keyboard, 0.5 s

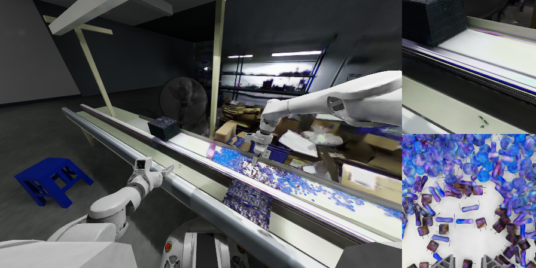R 354 549 545, -1 100 1, 63 0 77, 22. L -212 453 428, 0 46 89, 100 0 0, 119. Base. Camera 709, 0 51 86, 100 0 0

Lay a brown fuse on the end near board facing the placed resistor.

R> d3 f7 s1 e9 l1 z2
